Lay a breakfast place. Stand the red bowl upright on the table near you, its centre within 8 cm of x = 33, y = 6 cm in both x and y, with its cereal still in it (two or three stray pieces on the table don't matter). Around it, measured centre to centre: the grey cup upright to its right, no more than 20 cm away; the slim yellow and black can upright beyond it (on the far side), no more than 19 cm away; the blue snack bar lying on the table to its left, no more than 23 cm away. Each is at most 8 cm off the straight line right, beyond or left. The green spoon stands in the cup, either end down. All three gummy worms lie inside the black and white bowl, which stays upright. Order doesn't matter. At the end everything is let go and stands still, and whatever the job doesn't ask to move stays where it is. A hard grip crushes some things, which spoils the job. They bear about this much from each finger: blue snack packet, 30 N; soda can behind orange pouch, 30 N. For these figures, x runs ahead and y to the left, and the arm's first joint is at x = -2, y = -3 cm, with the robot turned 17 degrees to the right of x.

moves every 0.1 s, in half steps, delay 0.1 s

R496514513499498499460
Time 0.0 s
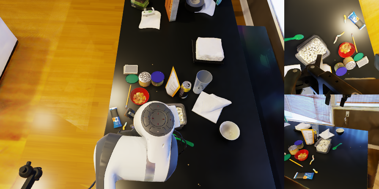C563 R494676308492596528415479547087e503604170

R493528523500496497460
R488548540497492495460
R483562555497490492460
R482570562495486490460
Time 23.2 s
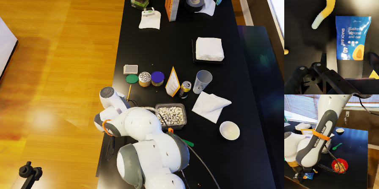C563 R452786355500600501405500470074e503651273

R498494496
R500496494
R501496496
R504496496
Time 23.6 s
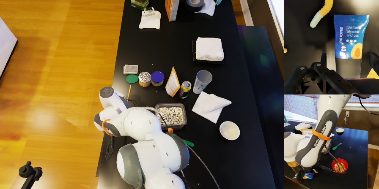C563 R452785355500600501405500470074e503651273

R504496496
R504496496
R504496496
R504496496499500499471
R504496496499500499471
R504498496499500499473
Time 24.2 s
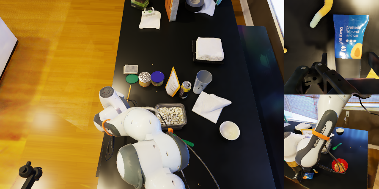C563 R452785355500600501405500470067e503651273

R504498496499500499483
R504498496499500499492
R503498494
R501498496
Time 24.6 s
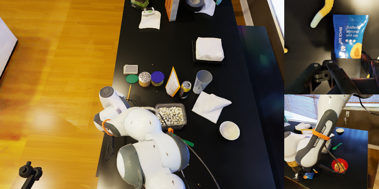C563 R452785355500600500405500470045e503651273

R501498496
hold
hold
hold
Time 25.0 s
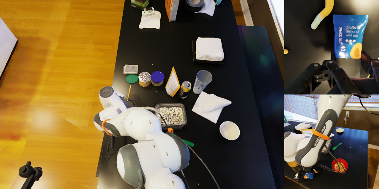C563 R452785354500600500405500470045e503651273

hold
R499494501
R499488501
R500472500
R500458500
R501442499
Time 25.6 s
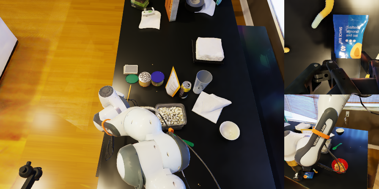C563 R452783354501600500405501470045e504649272

R500432497
R500448494
R498468493
R498488493
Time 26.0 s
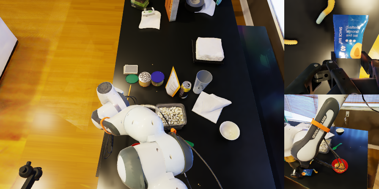C563 R453774355502600501405502470045e505644270

R497502495
R496506496
R494504497
R494502500
